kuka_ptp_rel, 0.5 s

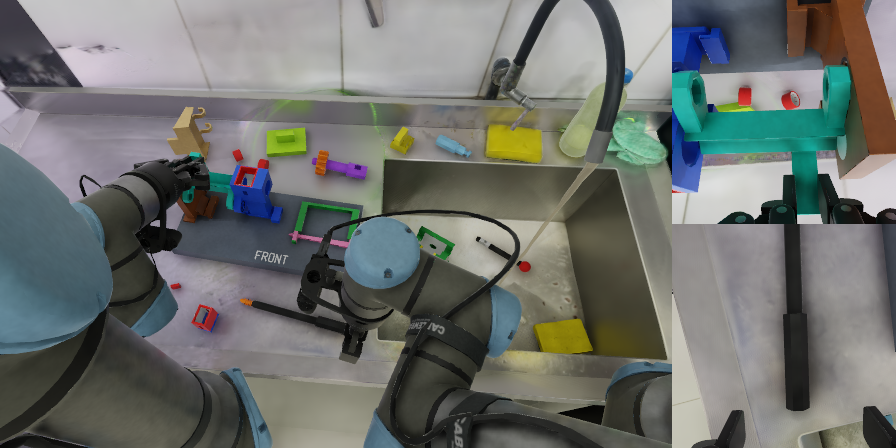R joints -22 -92 -135 -38 92 -11, 268 21 306, 2 11 -99, 98 -20 0, 80. L joints -54 -97 -151 24 56 208, 513 333 406, 80 -8 -59, 10 99 1, 18. Camera 73 10 1020, 47 8 -88, 9 -100 -4

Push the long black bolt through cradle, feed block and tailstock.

R: GRIP(80.4)
L: PTP_REL {A1 0.03, A2 -1.15, A3 -0.23, A4 1.36, A5 -0.02, A6 0.03}
L: GRIP(0.0)
